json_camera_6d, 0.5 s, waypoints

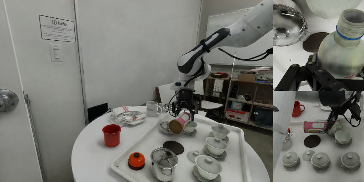R 244 154 683, -20 91 -35, 77 -8 -63, 67. Camera 435, 2 -97 -26
{"arm": {"position": [0.244, 0.154, 0.683], "rotation": [0.607, 0.397, 0.688, 0.770, -0.080, -0.633], "gripper": 0.067}}

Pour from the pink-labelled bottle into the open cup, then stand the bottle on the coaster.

{"arm": {"position": [0.254, 0.164, 0.690], "rotation": [0.720, -0.062, 0.691, 0.689, -0.048, -0.723], "gripper": 0.027}}
